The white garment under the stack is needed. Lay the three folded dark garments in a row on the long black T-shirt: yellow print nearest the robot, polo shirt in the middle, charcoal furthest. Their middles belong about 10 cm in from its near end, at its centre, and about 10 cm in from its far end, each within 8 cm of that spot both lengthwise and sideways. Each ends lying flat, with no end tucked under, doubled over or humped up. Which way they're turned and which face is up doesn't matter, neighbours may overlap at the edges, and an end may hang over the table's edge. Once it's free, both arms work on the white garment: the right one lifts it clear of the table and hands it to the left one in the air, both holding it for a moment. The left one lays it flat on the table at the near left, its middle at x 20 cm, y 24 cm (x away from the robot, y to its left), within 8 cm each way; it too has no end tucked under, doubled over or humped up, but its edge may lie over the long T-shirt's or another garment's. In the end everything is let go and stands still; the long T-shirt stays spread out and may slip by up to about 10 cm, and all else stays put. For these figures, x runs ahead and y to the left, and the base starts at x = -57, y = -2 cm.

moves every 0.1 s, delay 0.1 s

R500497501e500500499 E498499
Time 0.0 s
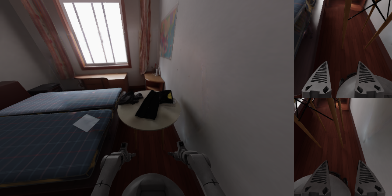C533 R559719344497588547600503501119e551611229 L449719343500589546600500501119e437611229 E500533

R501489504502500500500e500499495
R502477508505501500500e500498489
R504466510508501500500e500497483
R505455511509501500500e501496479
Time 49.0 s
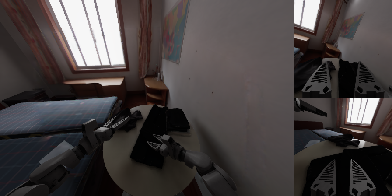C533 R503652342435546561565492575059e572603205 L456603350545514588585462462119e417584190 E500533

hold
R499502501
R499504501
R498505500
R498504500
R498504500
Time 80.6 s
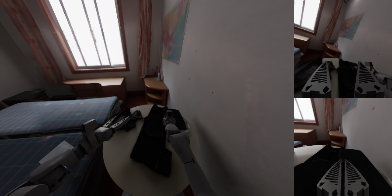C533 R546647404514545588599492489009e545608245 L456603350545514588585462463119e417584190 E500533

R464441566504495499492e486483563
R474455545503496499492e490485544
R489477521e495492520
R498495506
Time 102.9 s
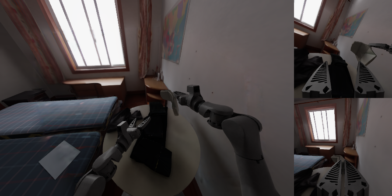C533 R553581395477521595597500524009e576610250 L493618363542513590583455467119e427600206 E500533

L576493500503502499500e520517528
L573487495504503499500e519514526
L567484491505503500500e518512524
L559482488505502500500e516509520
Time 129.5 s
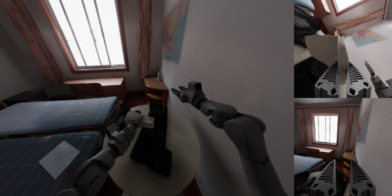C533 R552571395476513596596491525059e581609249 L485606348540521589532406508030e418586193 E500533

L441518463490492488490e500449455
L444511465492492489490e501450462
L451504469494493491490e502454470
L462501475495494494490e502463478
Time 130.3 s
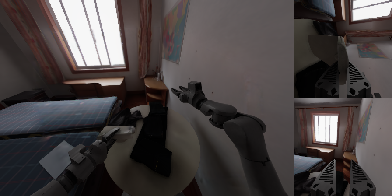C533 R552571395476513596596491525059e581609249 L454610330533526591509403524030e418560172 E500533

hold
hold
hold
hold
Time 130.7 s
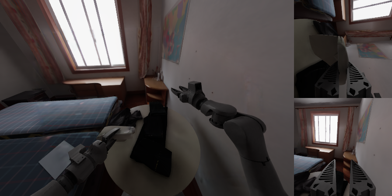C533 R552571395476513596596491525059e581609249 L454610330533526591509403524030e418560172 E500533

L499503500500499499490e499500501
L498513500500498497490e495501504
L496527498500497496490e489502508
L494542493500496496490e483503512
L495553486499496497490e480503515
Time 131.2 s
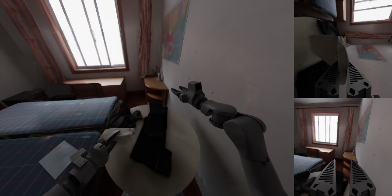C533 R552571395476513596596491525059e581609249 L453617329531523592502403524030e416560174 E500533

L496562476498498499490e478502517
L498566466e477502519
L501563458499501504490e479502519
L502555454499503506490e481501518
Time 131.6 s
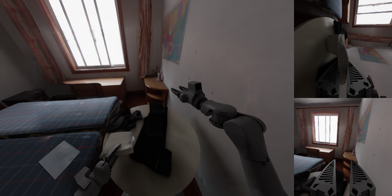C533 R552571395476513596596491525059e581609249 L453640318529523593499403525030e408562180 E500533

L502543455500504507490e484500516
L502531461500505506490e488499512
L501519474500504505490e493499508
L501513487499502503490e497499503
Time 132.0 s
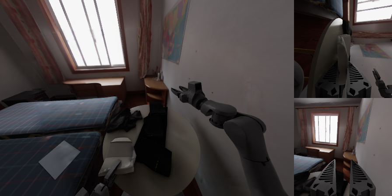C533 R552571395476513596596491525059e581609249 L454654303532524592506403524030e403562185 E500533

L501506496
hold
hold
hold
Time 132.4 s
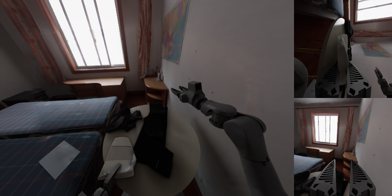C533 R552571395476513596596491525059e581609249 L454657300532526591508403525030e402562186 E500533

hold
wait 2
L500500500499500500521
L500500500499500500521
L500500500500500500520
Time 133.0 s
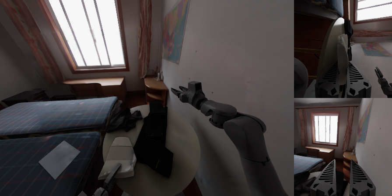C533 R552571395476513596596491525059e581609249 L455657300532526591508403525038e402562186 E500533

L499499500
hold
hold
hold
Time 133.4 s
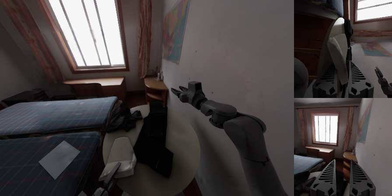C533 R552571395476513596596491525059e581609249 L455657300532526591508403525049e402562186 E500533

hold
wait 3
L497500492e500496498
L489499472e499486493
L481499448e498475489
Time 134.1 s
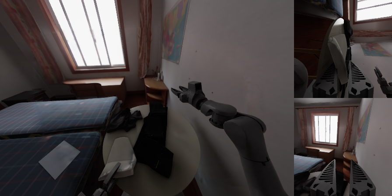C533 R552571395476513596596491525059e581609249 L453656298532525591508403524049e402560185 E500533

L479497434e498469487
L481494436e498469489
L488495453e498477493
L496500476e499489497
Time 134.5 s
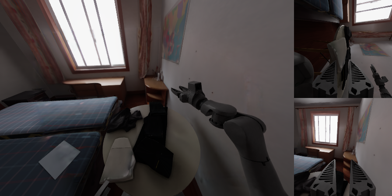C533 R552571395476513596596491525059e581609249 L446653277532525592508403523049e401551181 E500533

L500502492
L501501498
L501501498
L502501498
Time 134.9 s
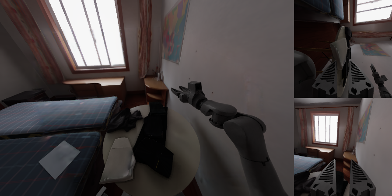C533 R552571395476513596596491525059e581609249 L445652274532526591508403524049e401548180 E500533

L501501499
hold
hold
hold
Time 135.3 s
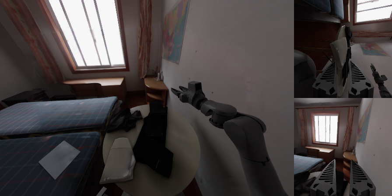C533 R552571395476513596596491525059e581609249 L445653273532526591508403524049e401548181 E500533

hold
hold
hold
hold
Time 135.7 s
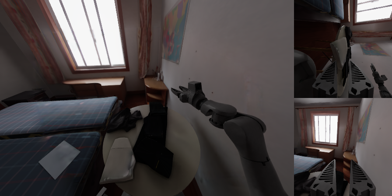C533 R552571395476513596596491525059e581609249 L445653273532526591508403525050e401548181 E500533

hold
hold
hold
hold
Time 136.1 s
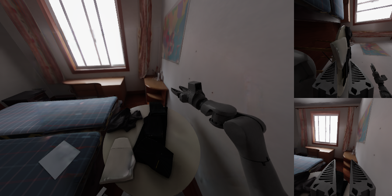C533 R552571395476513596596491525059e581609249 L445653273532526591508403525050e401548181 E500533

done
